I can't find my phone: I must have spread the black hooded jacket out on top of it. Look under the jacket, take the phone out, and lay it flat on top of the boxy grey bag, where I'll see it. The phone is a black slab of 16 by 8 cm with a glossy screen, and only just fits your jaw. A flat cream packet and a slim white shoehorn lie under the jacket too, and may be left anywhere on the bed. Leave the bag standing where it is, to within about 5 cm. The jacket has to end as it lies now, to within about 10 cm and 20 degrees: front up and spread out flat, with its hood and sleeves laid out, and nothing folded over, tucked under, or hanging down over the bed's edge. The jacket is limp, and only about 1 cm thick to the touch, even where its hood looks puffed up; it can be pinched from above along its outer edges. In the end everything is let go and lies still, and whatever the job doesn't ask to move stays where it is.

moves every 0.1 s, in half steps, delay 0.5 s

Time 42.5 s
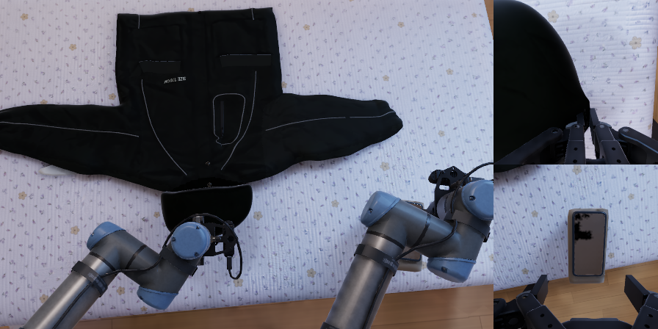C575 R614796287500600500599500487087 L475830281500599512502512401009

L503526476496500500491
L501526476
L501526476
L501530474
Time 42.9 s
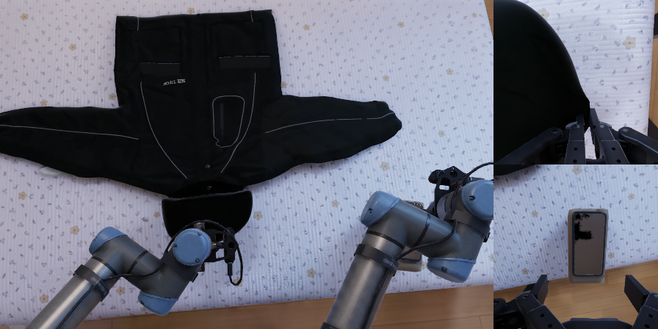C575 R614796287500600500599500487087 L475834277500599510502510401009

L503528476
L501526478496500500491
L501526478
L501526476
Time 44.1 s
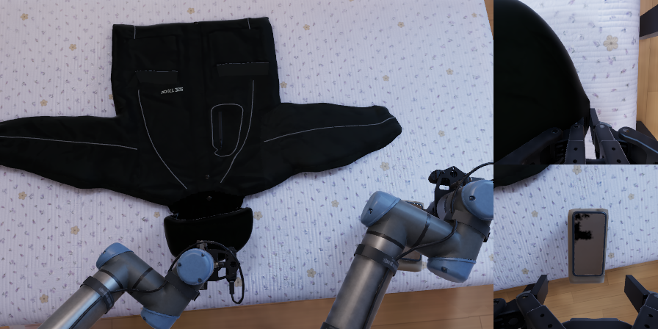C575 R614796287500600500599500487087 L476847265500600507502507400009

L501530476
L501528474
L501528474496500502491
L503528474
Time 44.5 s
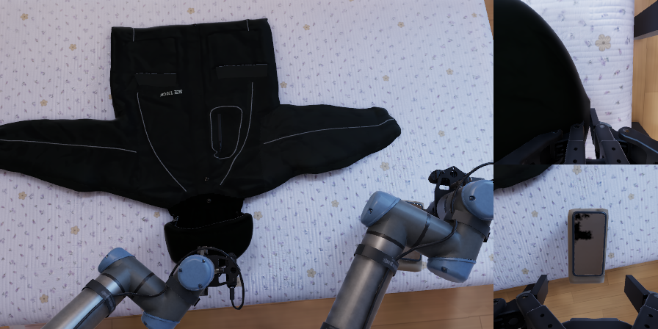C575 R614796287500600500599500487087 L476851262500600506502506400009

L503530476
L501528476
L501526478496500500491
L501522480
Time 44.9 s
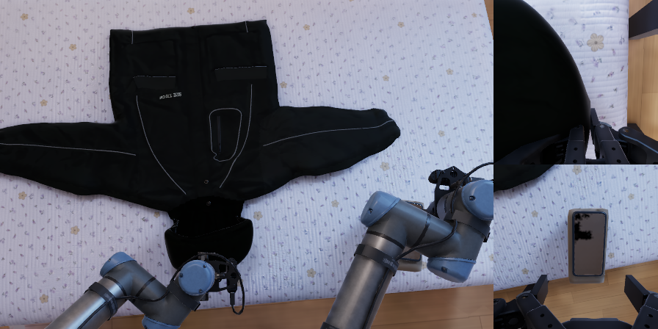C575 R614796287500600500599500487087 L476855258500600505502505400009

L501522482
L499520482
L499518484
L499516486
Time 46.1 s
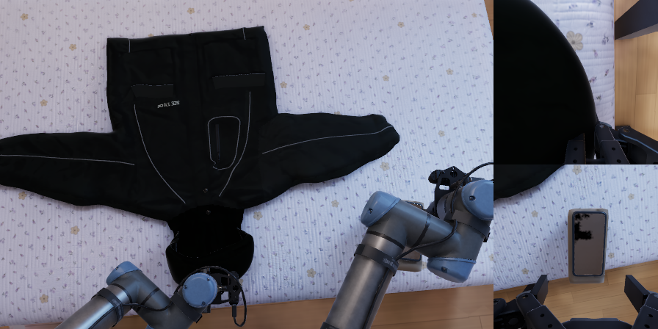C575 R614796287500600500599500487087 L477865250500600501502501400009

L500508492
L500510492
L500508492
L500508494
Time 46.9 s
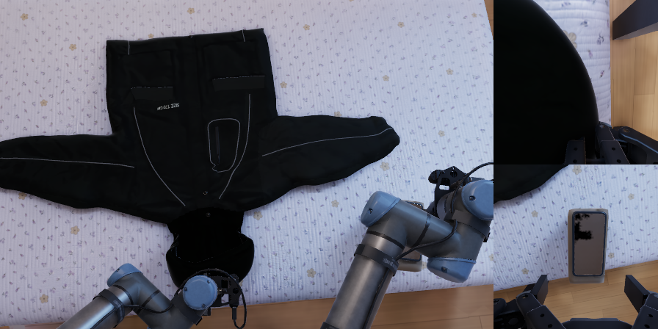C575 R614796287500600500599500487087 L477867248500600501502501400009

L498510492
L500508492
L500508494
L500506496
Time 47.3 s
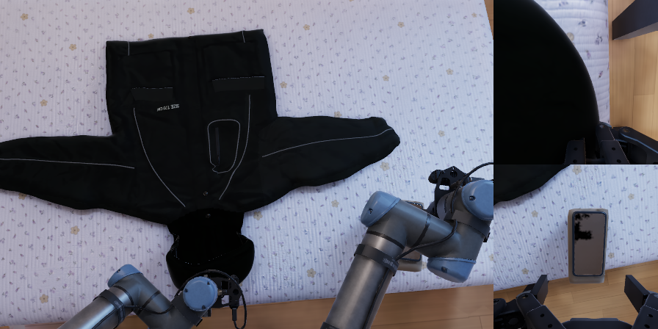C575 R614796287500600500599500487087 L477867247500600501502501400009

L500504496
L500504496
L500504496
L498504498
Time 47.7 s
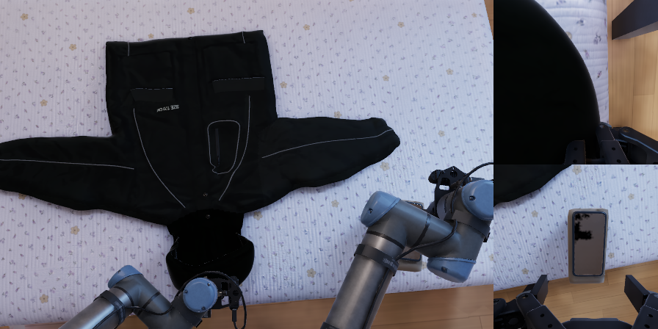C575 R614796287500600500599500487087 L477868246500600501502501400009

hold
hold
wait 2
L500500500498500500536
L500500500498500500536
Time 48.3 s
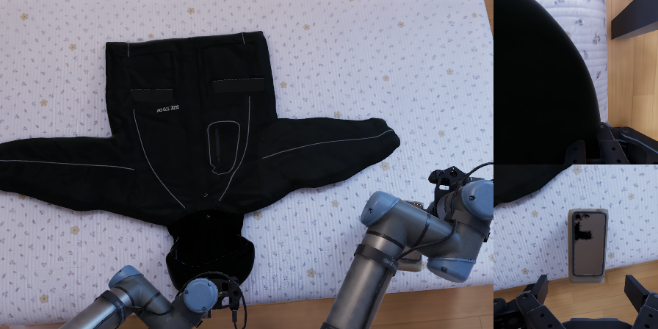C575 R614796287500600500599500487087 L477869246500600501502501400009

L500498500500500500536
L500498502500500500526
L500498502500500500513
hold
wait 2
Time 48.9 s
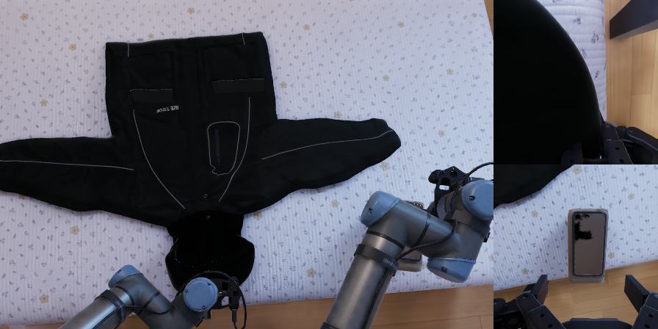C575 R614796287500600500599500487087 L477869246500600500502500400032

hold
hold
hold
hold
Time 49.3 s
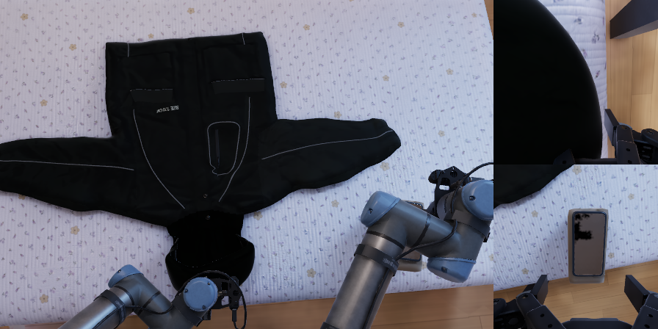C575 R614796287500600500599500487087 L477869246500600500502500400045

hold
L500476500
L500450500
L498410500
L494390500
L482378501
L474380499
L468382500
L468380500
L466380500
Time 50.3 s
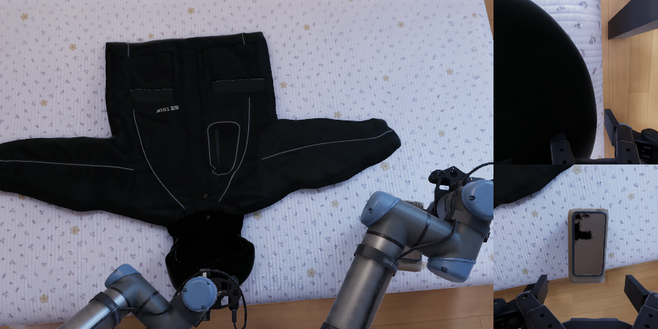C575 R614796287500600500599500487087 L477855246499600500502500400045

L466380498
L478426499
L490468501
hold
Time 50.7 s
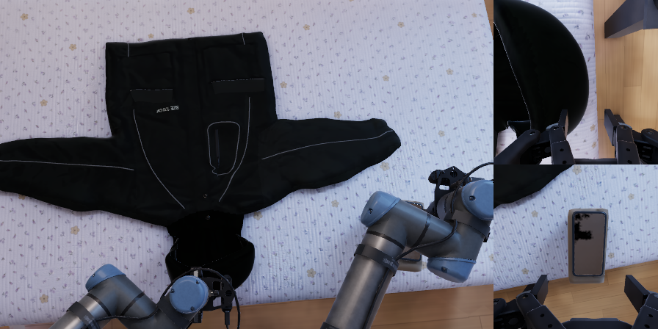C575 R614796287500600500599500487087 L472834246499600500502500400045

hold
hold
hold
hold
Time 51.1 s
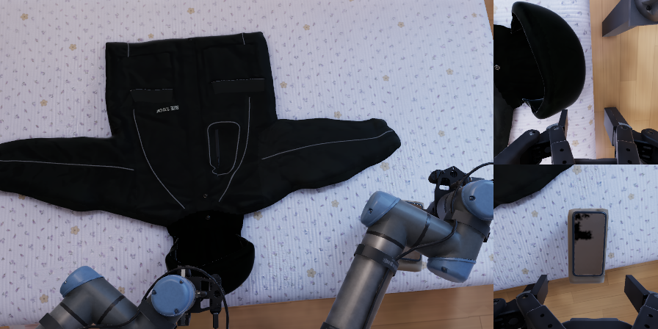C575 R614796287500600500599500487087 L467818246500600500502500400045

hold
hold
hold
hold
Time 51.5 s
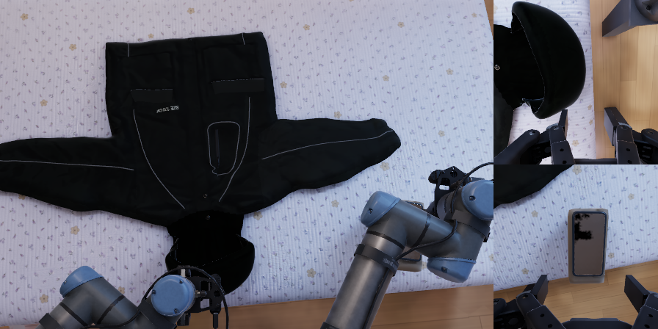C575 R614796287500600500599500487087 L467818246500600500502500400045

hold
hold
hold
hold
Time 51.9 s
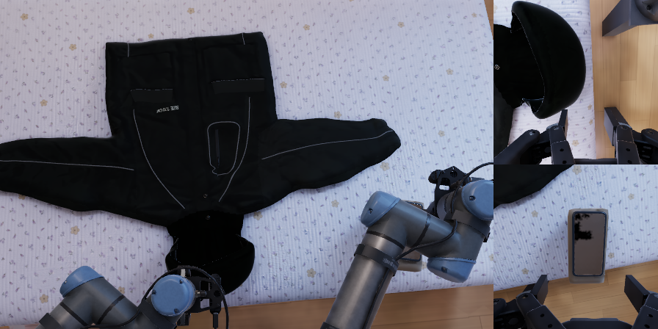C575 R614796287500600500599500487087 L467819246500600500502500400045

done
